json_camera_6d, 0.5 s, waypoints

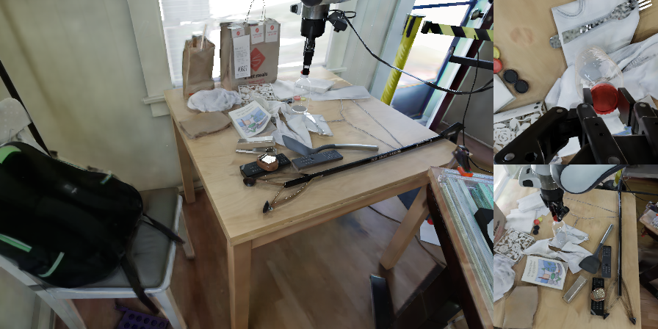R 210 -336 980, -1 77 64, -19 63 -76, 31. Camera 571, 2 -77 -63
{"arm": {"position": [0.210, -0.336, 0.980], "rotation": [0.982, 0.125, -0.140, -0.188, 0.628, -0.755], "gripper": 0.031}}

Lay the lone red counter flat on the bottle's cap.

{"arm": {"position": [0.210, -0.336, 0.976], "rotation": [0.984, 0.123, -0.128, -0.177, 0.619, -0.765], "gripper": 0.000}}
